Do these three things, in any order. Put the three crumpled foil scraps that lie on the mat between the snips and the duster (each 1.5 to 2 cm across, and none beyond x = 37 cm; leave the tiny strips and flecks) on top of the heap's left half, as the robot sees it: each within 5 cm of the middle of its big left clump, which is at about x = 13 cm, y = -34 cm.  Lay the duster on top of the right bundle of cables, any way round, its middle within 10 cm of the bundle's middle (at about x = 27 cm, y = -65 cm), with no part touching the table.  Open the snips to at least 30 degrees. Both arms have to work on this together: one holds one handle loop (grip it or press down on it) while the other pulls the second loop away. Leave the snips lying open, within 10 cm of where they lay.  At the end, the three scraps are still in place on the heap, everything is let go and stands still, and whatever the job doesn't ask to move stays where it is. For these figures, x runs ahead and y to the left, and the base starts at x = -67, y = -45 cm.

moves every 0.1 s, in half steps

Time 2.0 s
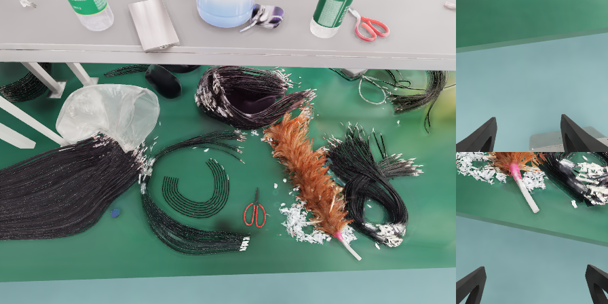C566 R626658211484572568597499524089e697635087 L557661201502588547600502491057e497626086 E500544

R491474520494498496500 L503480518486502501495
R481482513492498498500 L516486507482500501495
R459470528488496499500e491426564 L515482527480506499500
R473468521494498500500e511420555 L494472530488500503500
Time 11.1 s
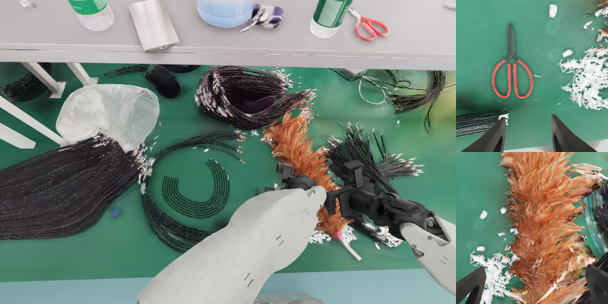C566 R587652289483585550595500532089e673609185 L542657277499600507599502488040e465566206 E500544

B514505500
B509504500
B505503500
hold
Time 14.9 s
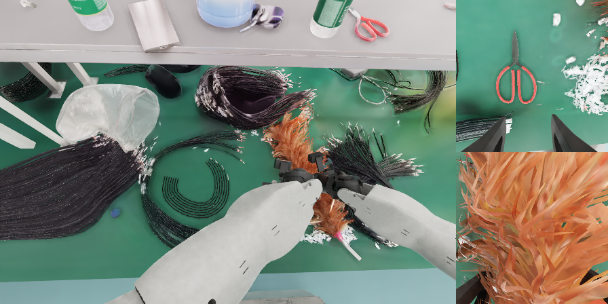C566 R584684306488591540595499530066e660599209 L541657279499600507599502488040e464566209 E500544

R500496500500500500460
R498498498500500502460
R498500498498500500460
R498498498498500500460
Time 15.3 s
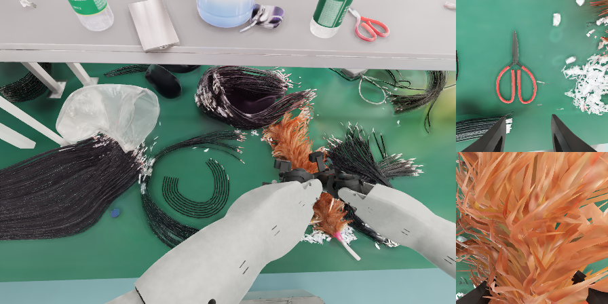C566 R584684306488591540595499530055e660599209 L541657279499600507599502488040e464566209 E500544

R498498498500500500460
R500474498
R502450500
R508420500
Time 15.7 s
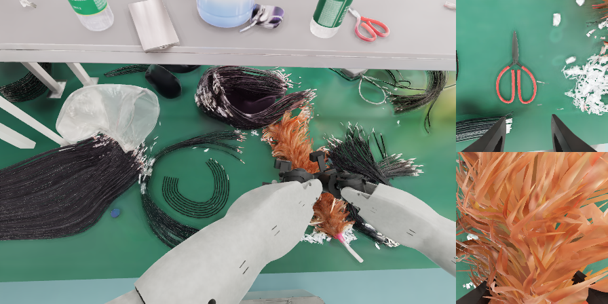C566 R583679305488591539595500530055e663599209 L541657279499600507599502488040e464566209 E500544

R522408505502502502490
R550430505500506500490
R570460502500510500490e562474495
R564486497500510498490e554474497
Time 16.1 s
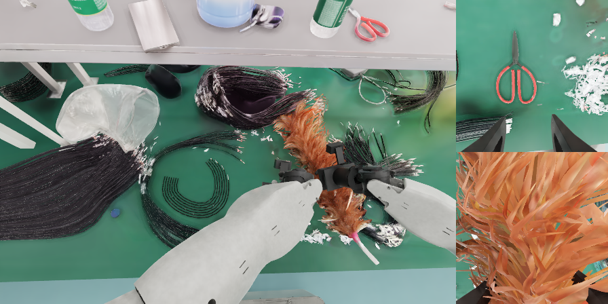C566 R591667305488591539597501526055e672595209 L541657279499600507599502488040e464566209 E500544

R572496498500510496490
R576492502502510498490
R558490501502508502490
R564496497500510500490
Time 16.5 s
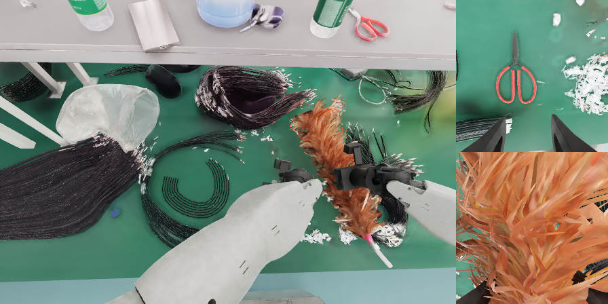C566 R604666306492591540598500520055e681593206 L541657279499600507599502488040e464566209 E500544

R574500494500512500490e549478484
R566500493500510500490e547476488
R572500496500508498490
R574492504502510498490
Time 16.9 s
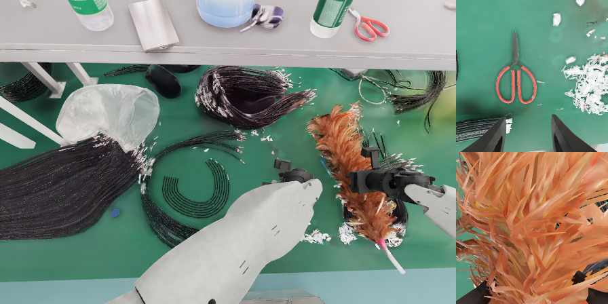C566 R618668304495591540599499513055e689590203 L541657279499600507599502488040e464566209 E500544

R562490503502510500490
R562496497500510500490
R560502493500508500490
R558502493500508500490
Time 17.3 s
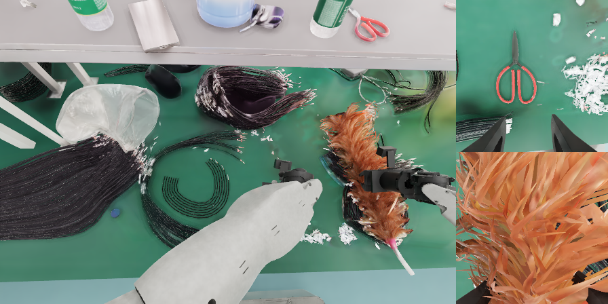C566 R629667304497591541600500507055e695588200 L541657279499600507599502488040e464566209 E500544

R546500498500506500490
R528506499500504500490
R518514499
R510516501502504500490
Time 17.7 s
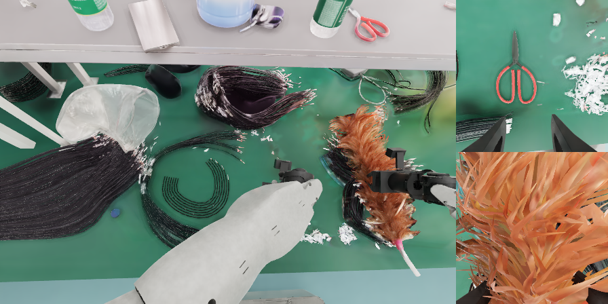C566 R635668304498591541600500504055e698587198 L541657279499600507599502488040e464566209 E500544

R512514499
R512514499e504492504
R510512499e504490504
R510508501
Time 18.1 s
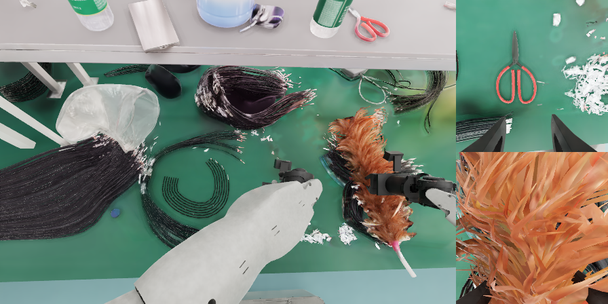C566 R636672303498591541600500504055e698587198 L541657279499600507599502488040e464566209 E500544

R512508503500502500490
R512506503
R510504501
R510502501
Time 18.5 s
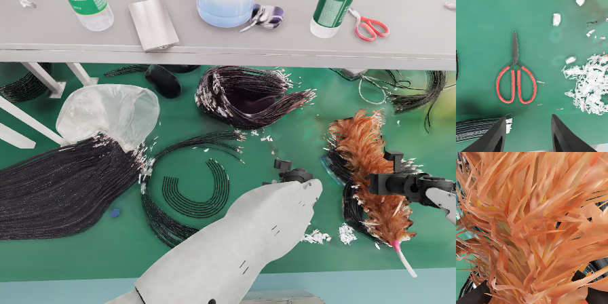C566 R636673303497591541600502503055e698587198 L541657279499600507599502488040e464566209 E500544

R508500502
R506498502
R506498502
R506498500
R504498502
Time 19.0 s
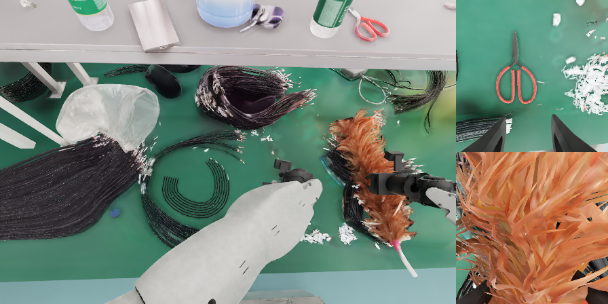C566 R637673304498591541600501503055e698587198 L541657279499600507599502488040e464566209 E500544

R504498500
R502496500
hold
hold
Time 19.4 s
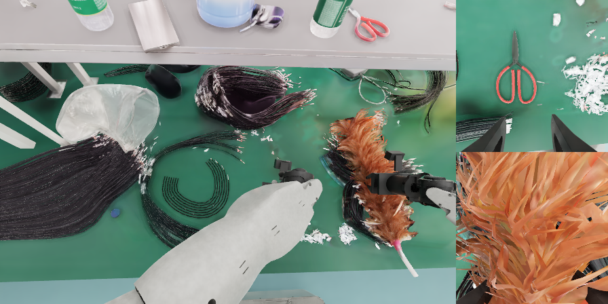C566 R637673304498591542600501503055e698587198 L541657279499600507599502488040e464566209 E500544

hold
hold
R498498500500500500535
R500498500500500500535
R498498500500500500531
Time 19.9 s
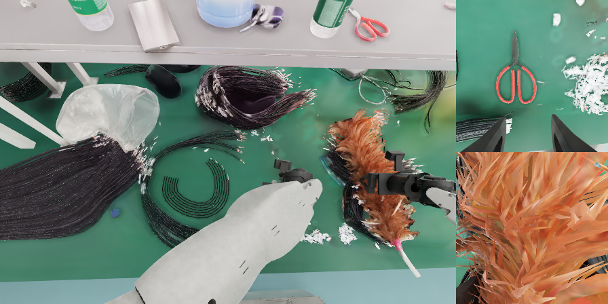C566 R638673304499591542600500503083e698587198 L541657279499600507599502488040e464566209 E500544

R498498500500500502511
hold
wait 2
R498474496 L509512512500502500500
R498452492500502500500 L517528527500504500500
